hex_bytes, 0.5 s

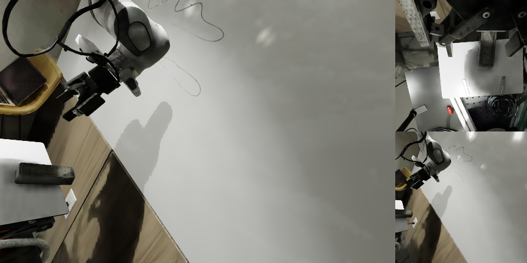R -256 270 503, -35 88 -32, 70 2 -71, 88. Camera 511, 15 24 96, 85 -53 0

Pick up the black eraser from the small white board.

90C941A5980B6B489B008
